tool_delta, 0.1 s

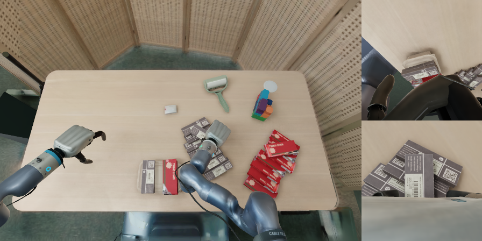R 114 830 255, -42 86 28, 56 0 83, 67, tips -21 86 126, -37 141 138, -41 83 88, -49 72 68, -62 80 53. L -301 686 153, 43 88 -19, 40 0 92, 76, tips 17 77 131, 31 139 140, 31 77 82, 45 70 68, 61 81 61. Camera 897, 0 93 36, 100 0 0

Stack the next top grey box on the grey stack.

R498497523501499499507t500501500i500499500 L500500500500500500506t500501499
